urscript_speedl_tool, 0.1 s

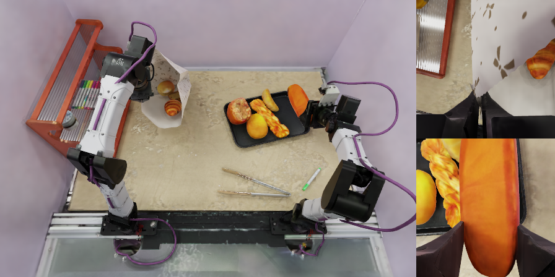R 391 832 540, -21 57 79, 98 13 17, 53. L -222 683 517, -20 85 48, 98 13 17, 4. Camera 977, 0 88 47, 100 0 0

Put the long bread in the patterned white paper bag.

speedl(in_tool([-0.001, -0.123, -0.063, 0.11, -0.16, 0.08]), a=5) # right
rq_move(223) # right
speedl(in_tool([0.000, 0.000, 0.000, 0.00, 0.00, 0.00]), a=5) # left
rq_move(255) # left
